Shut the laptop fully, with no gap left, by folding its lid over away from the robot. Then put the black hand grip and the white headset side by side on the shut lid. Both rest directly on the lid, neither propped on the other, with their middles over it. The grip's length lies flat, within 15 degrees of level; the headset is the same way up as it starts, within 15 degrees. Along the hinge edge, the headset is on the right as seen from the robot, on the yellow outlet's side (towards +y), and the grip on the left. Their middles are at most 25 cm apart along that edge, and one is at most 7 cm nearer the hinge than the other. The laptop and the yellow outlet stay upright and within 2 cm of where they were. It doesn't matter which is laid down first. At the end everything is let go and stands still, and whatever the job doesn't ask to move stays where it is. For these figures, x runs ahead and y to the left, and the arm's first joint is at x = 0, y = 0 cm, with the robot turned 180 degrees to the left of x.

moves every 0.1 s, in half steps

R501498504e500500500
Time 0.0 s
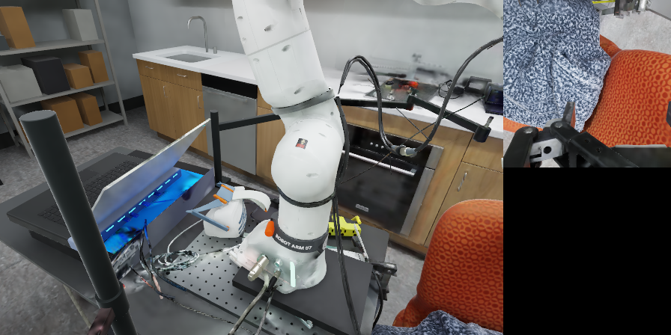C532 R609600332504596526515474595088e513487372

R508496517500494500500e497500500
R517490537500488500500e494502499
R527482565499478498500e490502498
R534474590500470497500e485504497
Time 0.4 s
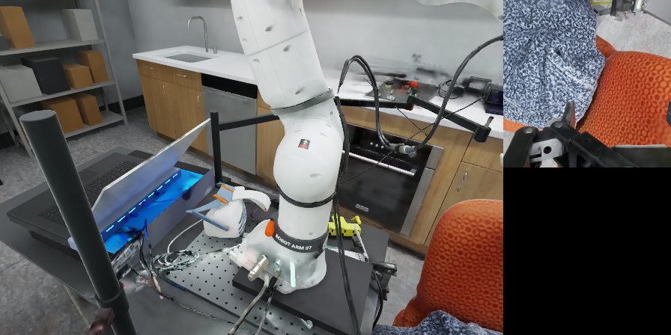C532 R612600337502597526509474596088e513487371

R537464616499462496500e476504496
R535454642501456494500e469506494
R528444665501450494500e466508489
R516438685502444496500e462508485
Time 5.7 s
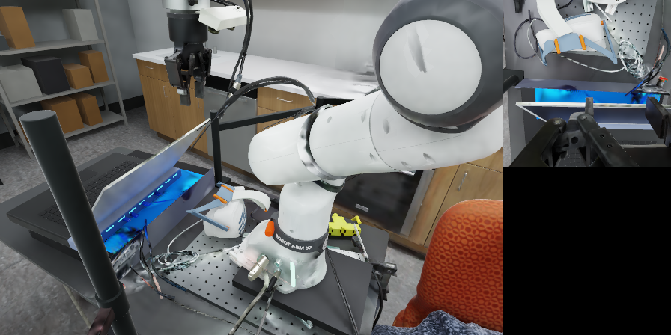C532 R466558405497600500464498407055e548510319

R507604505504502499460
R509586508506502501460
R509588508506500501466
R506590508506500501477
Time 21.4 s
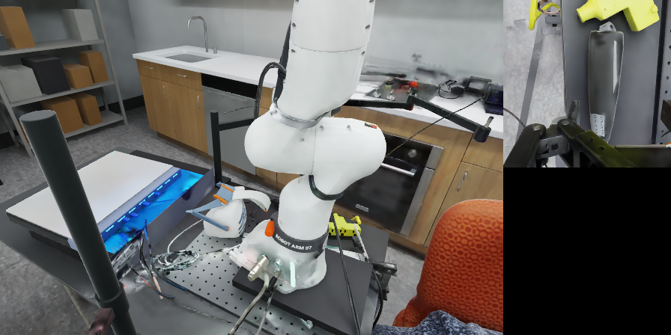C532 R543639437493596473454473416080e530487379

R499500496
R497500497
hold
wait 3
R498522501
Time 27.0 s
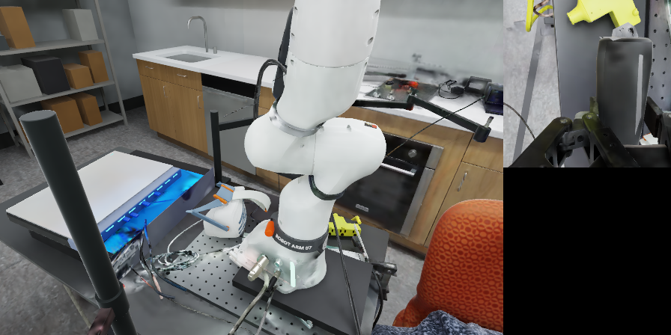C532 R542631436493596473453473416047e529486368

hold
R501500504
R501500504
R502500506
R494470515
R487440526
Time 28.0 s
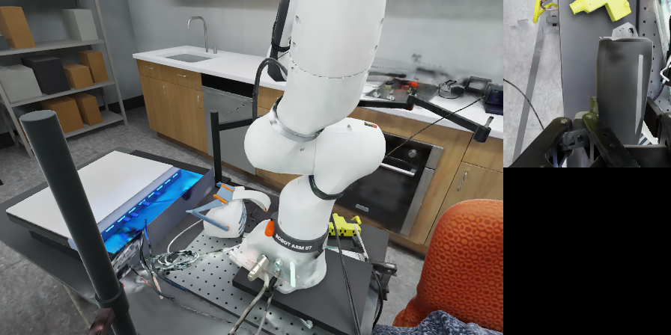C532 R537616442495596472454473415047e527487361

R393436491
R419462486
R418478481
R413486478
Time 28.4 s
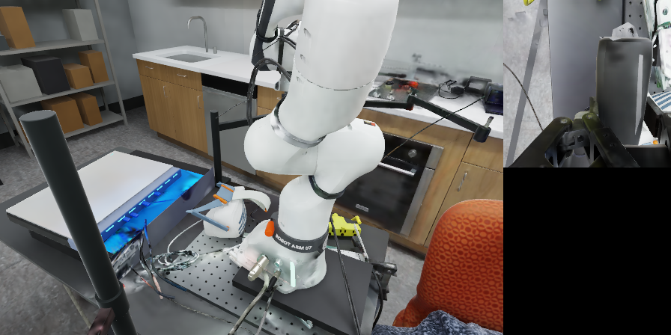C532 R525611441496596473455474415047e526488355

R399492474
R417494474
R416496470500500503490
R411496466
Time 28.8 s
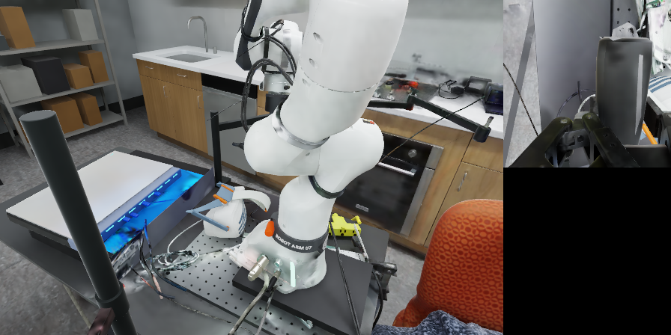C532 R513610440496596472456473415047e526488354

R401496464
R420496467
R420496467
R417496467
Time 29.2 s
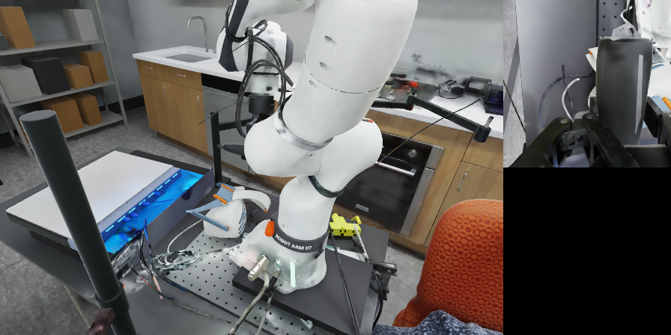C532 R502610437496596472456473414047e526488353

R406496466501502504490
R423496472
R420496474
R414496477
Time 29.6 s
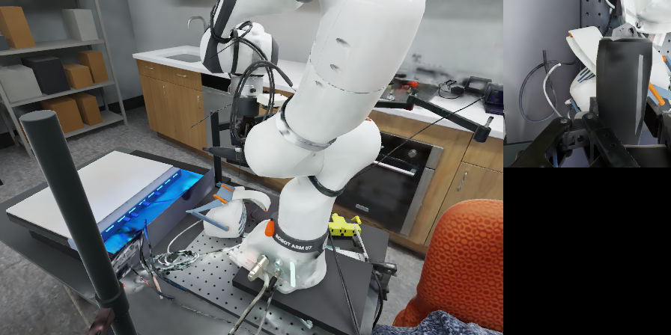C532 R491611433496596471457472414047e526489352

R400496478
R418496484
R416496485503502503490
R411498485
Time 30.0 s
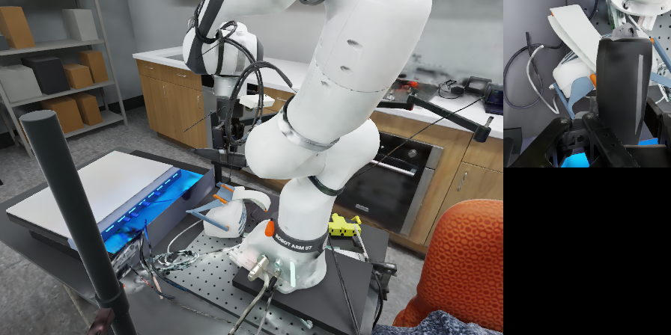C532 R480610429497596472458473413047e526489352

R398500482
R415502487
R412502484500502503490
R407502483
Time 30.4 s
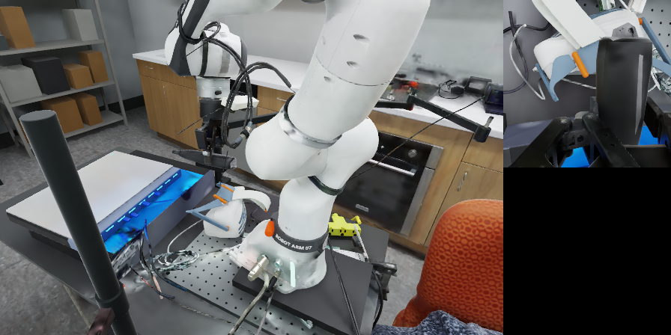C532 R470610427497596473458474413047e525488354

R396502479
R414502482
R412502481498502504490
R407502480499502506490
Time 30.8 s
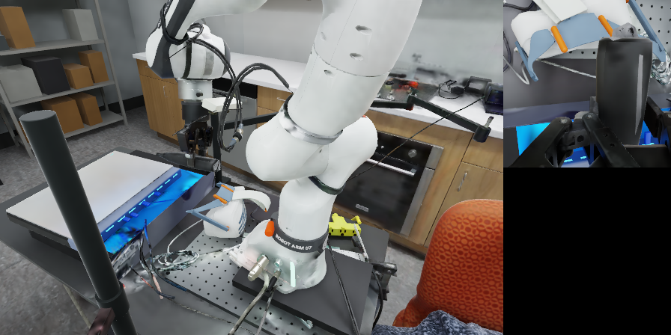C532 R458610424498596473459474412047e523487358

R396502476499502506490
R414502479498504504490
R410502478498504504490
R407502477497504505490
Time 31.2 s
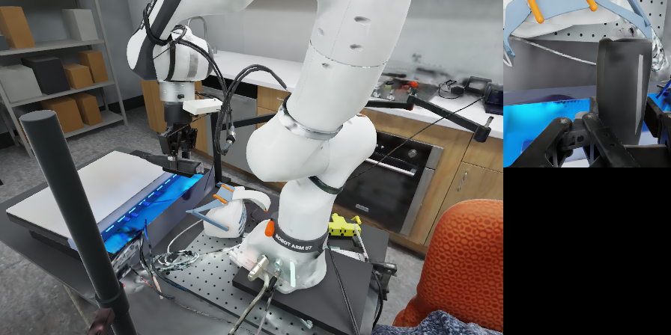C532 R447611421498596473460475412047e520487363

R395502475497504505490
R414502477497504505490
R412502476498504504490
R407504474
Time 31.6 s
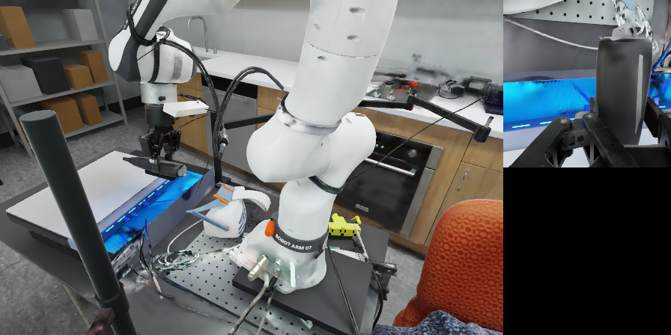C532 R437611418497596473460474412047e517487368

R398504472
R418504478
R418504478498502501490
R414504479
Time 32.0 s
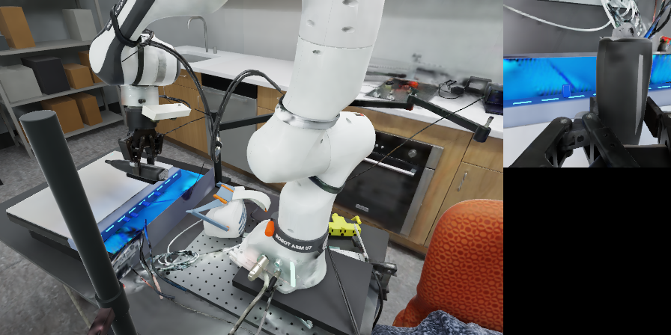C532 R425611414496596472460473412047e513487374

R402504477
R418504478
R414506477498500501490
R412506476
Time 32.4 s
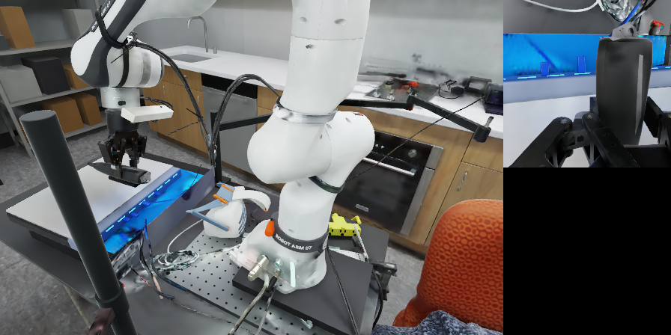C532 R413611411496596472461473412047e508489381

R401506472
R419506476
R416508475
R410508475
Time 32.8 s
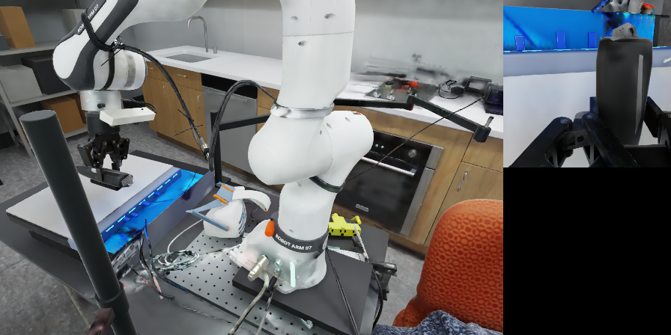C532 R402612407497596472462473412047e503492389

R399506471
R417506474
R416516473498500501490e453540566
R415526474e448548573
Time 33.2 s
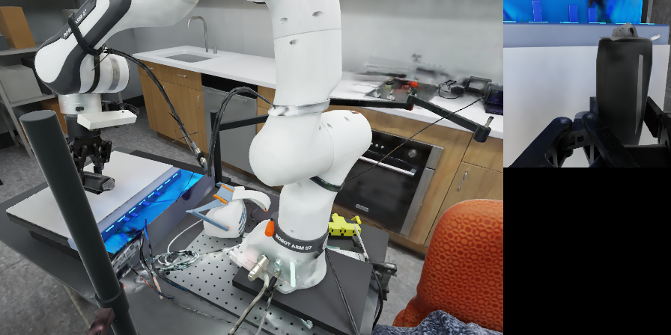C532 R391613404497596473462474411047e497496395

R409532473
R424528476
R445538483494504502490
R463544486
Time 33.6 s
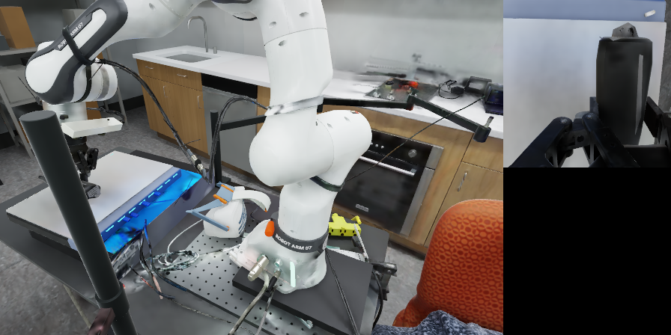C532 R383617402497596472462473411047e491501403

R474546490e476534540
R480542491e480532536
R483534488
R484526487
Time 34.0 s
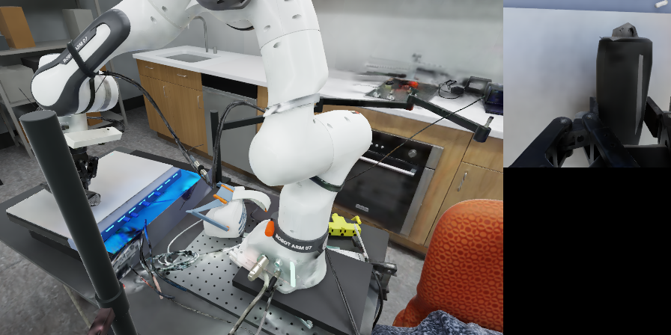C532 R381624402497596472462473412047e489505408

R486522489
R487518490
R488518489e493520523
R488520489e493520523
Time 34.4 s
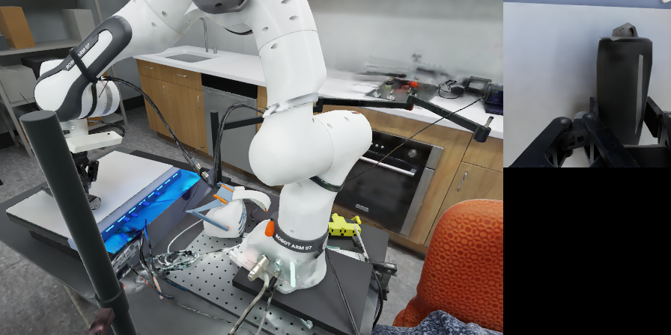C532 R381626402497596472462473412047e488507410

R488514489
R488510489
R490504488
R493504488
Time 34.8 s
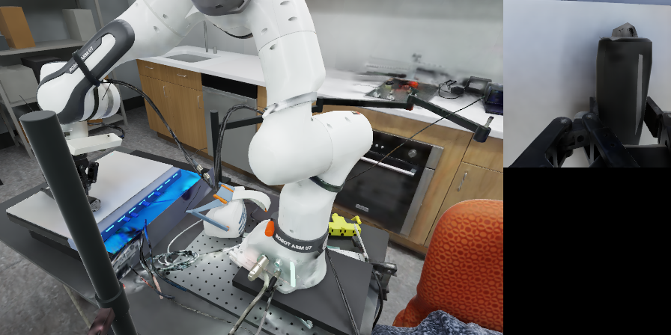C532 R380628402497596472462473412047e488509412

R493504488
R493504488
R494504489
R498504491
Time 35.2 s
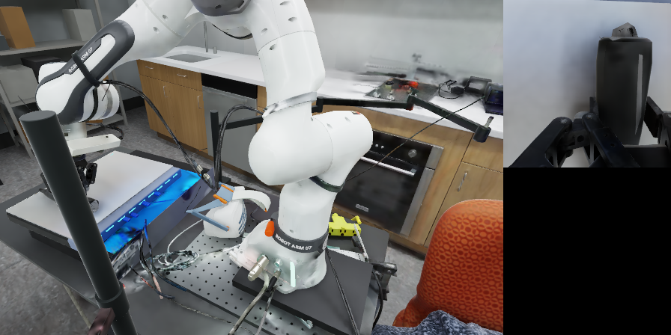C532 R379628401496596472461472412047e487509412

R499504496
R500504497
R502504499
R502504499
R502504499
R502504499
R502504499
R502504499
R502504499
R502504499
R502504499502498499524
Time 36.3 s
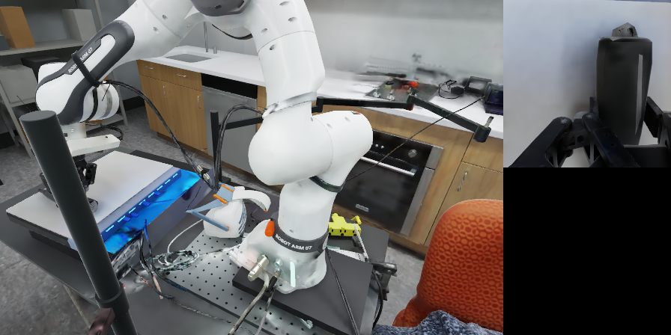C532 R379628401496596472461472412047e487509412

R502504499502498499524
R502504499502498499524
R503502500500500500516
R501496504500500500507
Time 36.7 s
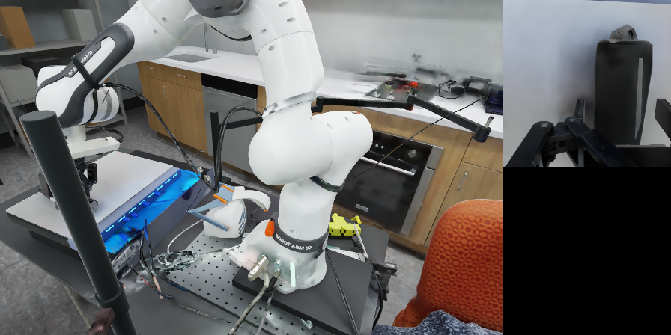C532 R379629400496596471462472412071e487510413

R501492507
R501492507
R501492507
R502492506
R504492505
R505494503
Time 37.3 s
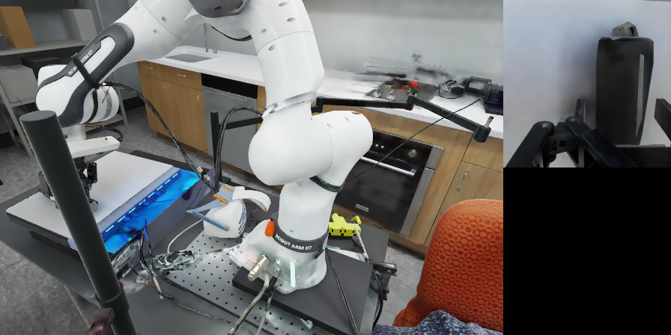C532 R379629400496596471462472412071e487509413

R504496502
R512466511503502495500
R519436521507506492500
R535398534511512486500
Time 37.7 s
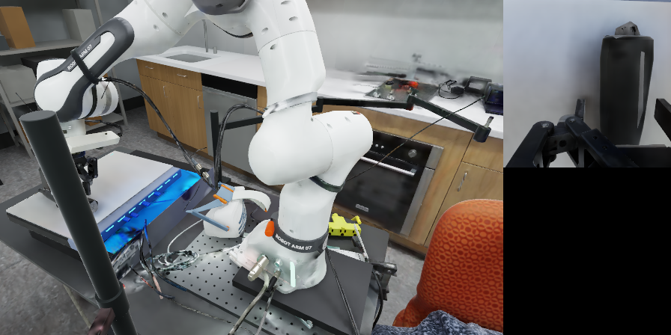C532 R380625403497596474460475412071e489507410

R547370539516516482500
R566384534521522475464
R580410526524526473464
R570450510518520478467
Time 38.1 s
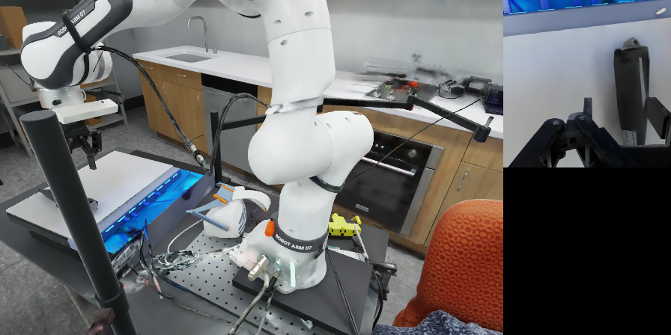C532 R387608410505599484450489414052e494499402

R577484507521522475478
R592508508523526471488
R575516507520520476500
R579518508522520477500
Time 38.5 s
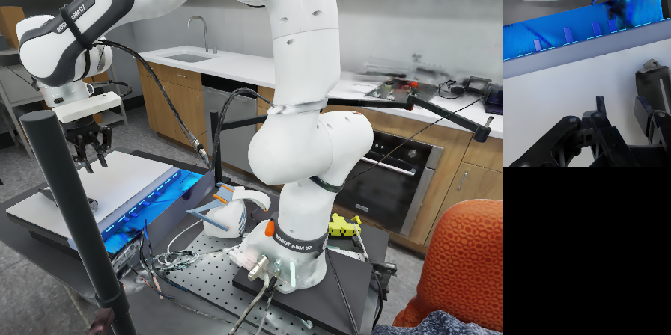C532 R397606411516598492440503420035e497496396

R587520509527522473500
R572516509522518477500
R577516507524520476500
R586516508527522473500
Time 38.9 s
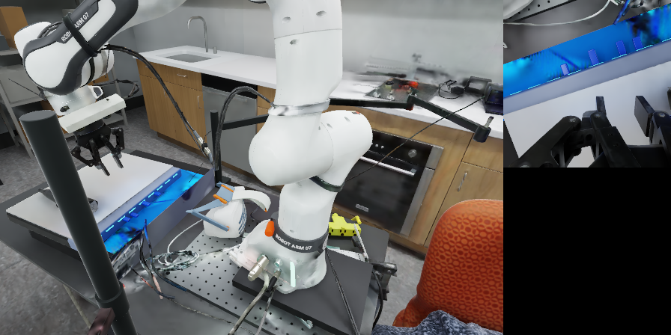C532 R406608412525597499434517427035e498494393

R570514507522516480500e508494494
R575516507525518477500e507496497
R584518509527522473500
R569516506521518478500
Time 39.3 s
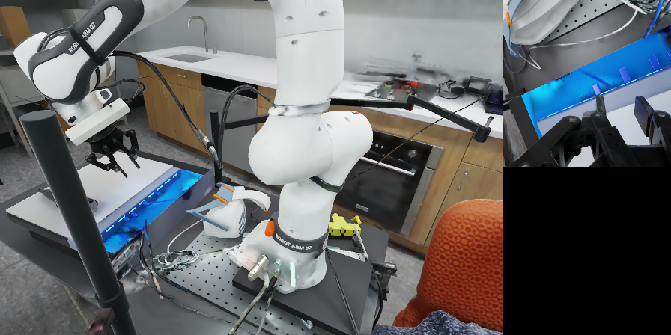C532 R419610414539592509429536439035e499494392

R573516505522518477500
R581518504525522474500
R564514503519516479500
R568516502522518477500
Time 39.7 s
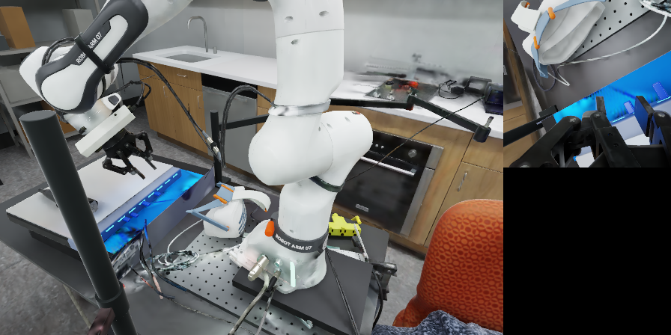C532 R429612416550586513428550451035e499494392

R578518504525520474500
R562518504519516479500
R568522504521516478500e489512527
R576524505523520474500e485516535
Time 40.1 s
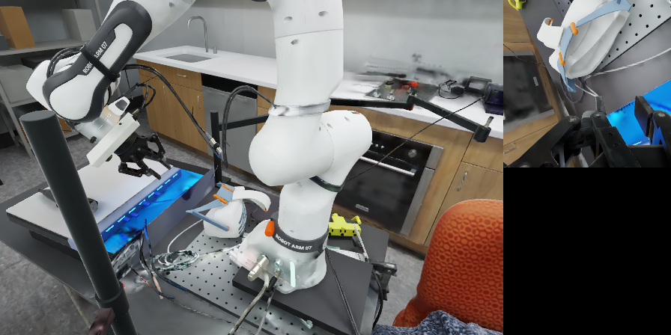C532 R440612417561578517430563465035e498494392

R561522502518516478500
R562526501518516478500
R560524501516516479500
R561524502516516479500
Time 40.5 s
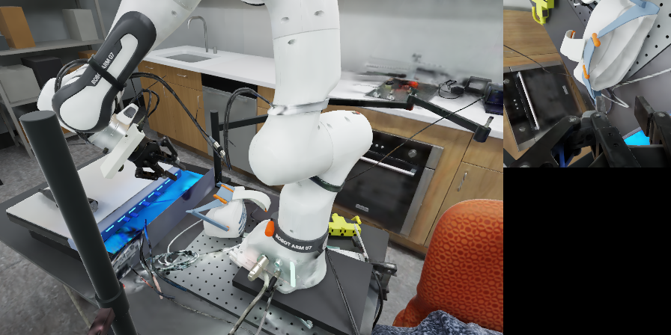C532 R450614418570569518435573479035e497495395

R544520500510512484500
R537520501510510487500e489518537
R533518499510508487500e489518537
R532518498508506488500
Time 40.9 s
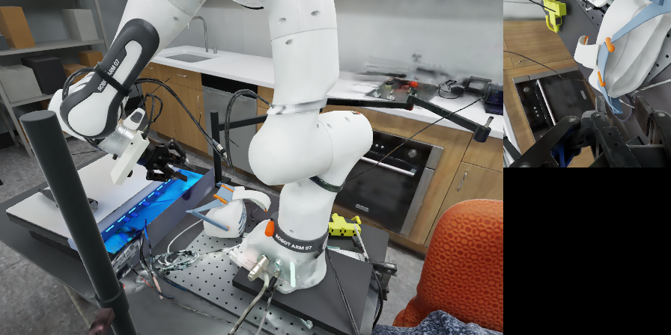C532 R456615420576563518439578488035e496497397

R527518496507506489500
R525516496505504491500
R522514495504504492500
R523514497504504492500
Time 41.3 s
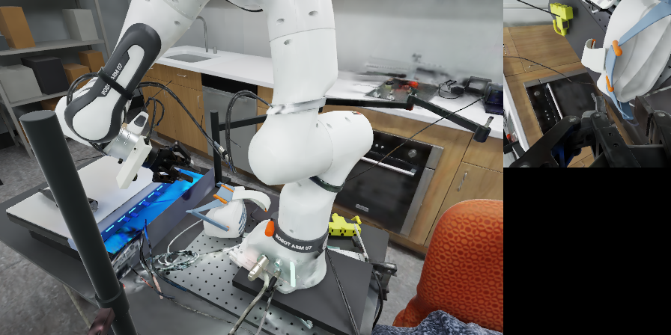C532 R460616420579559518441581493035e495497399

R522514498504504492500
R520514499504504492500e492516532
R513514497502502493500e494516531
R507514497
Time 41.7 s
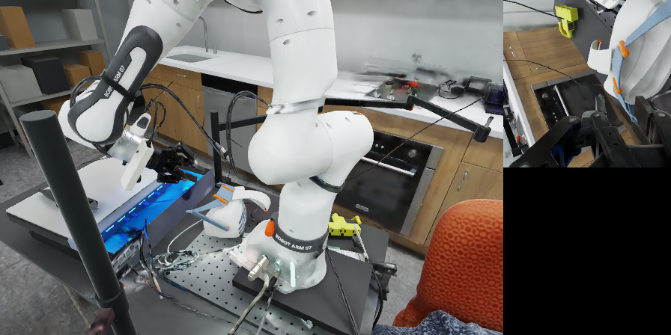C532 R462616420581556517443582497035e495498400

R503514495
R499510493
R499510493
R499508493
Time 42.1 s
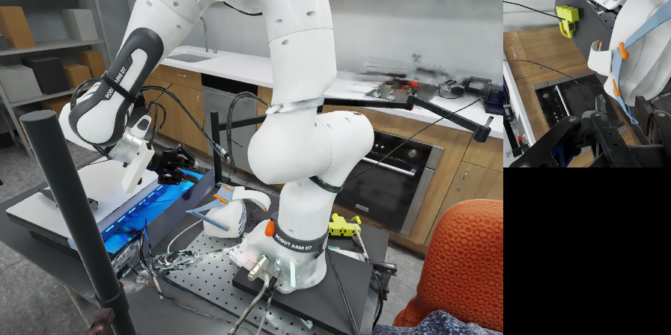C532 R462617420581556517444583497035e495499402

R499506496
hold
hold
hold
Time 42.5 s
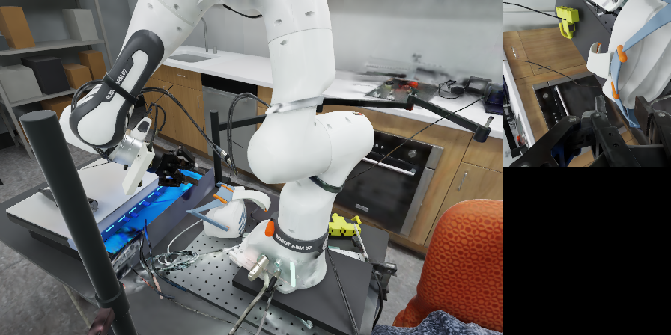C532 R463618419581555517444583496035e495500403

R497498503
R497498503
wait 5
R522520495
R542542492497498500500
R544544490
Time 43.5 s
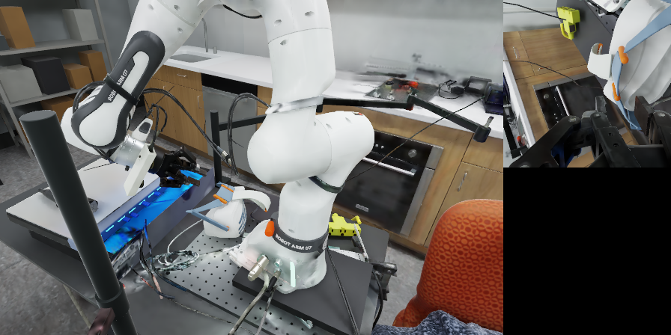C532 R465619419582555517445584495035e495500404

R559556496
R567562500
R559554503
R565554507
